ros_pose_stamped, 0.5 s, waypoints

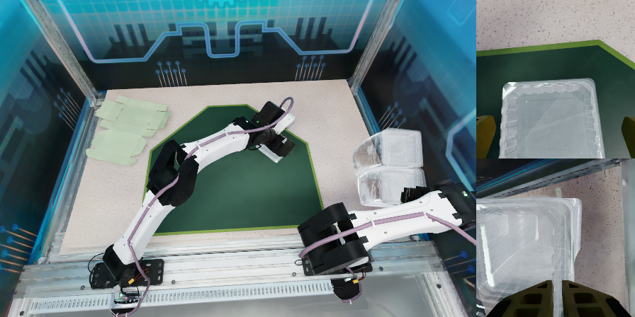R 109 -465 176, 52 -19 -83, -83 12 -55, 5. L 411 -180 79, 42 -52 -74, -78 -63 -1, 92. Camera -136 -6 824, 53 -3 -85, -6 -100 0
right_pose: {position: {x: 0.1092, y: -0.4651, z: 0.1759}, orientation: {x: -0.612, y: 0.736, z: -0.251, w: 0.144}}
right_gripper: {position: 0.0048}
left_pose: {position: {x: 0.4105, y: -0.1800, z: 0.0792}, orientation: {x: 0.843, y: -0.403, z: 0.324, w: 0.151}}
left_gripper: {position: 0.0922}

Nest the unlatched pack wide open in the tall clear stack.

right_pose: {position: {x: 0.1144, y: -0.4707, z: 0.1680}, orientation: {x: -0.608, y: 0.741, z: -0.251, w: 0.132}}
right_gripper: {position: 0.0000}
left_pose: {position: {x: 0.4165, y: -0.1759, z: 0.0550}, orientation: {x: 0.850, y: -0.401, z: 0.310, w: 0.142}}
left_gripper: {position: 0.0930}
